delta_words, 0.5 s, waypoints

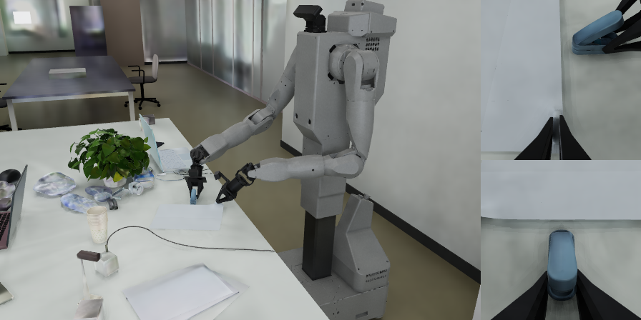R -220 863 1854, -3 71 -70, -100 0 5, 28. L -100 842 1764, -70 71 7, 10 0 100, 7. Base. Camera 884, 0 34 94, 100 0 0

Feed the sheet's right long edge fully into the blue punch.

R left 1 near 7 tipaway 0 close 28 L right 0 close 7 B500500500
